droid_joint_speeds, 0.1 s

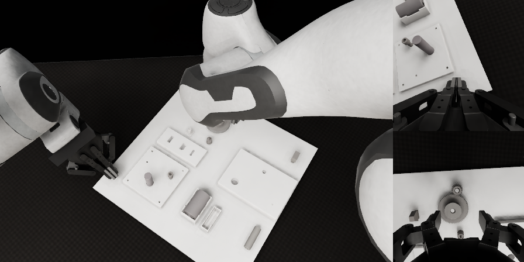R joints 8 33 10 -108 -14 142 21, 612 -69 72, 4 -4 -100, -62 -78 1, 58. L joints 11 30 -8 -123 -30 128 130, 481 194 30, -28 -47 -84, -58 78 -24, 1. Camera 156 5 771, 50 -1 -87, -2 -100 0

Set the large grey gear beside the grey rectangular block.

[-0.03, 0.12, 0.03, 0.06, 0.03, 0.05, -0.01, 0.31, -0.01, 0.00, 0.00, 0.00, 0.00, 0.00, -0.01, 1.00]
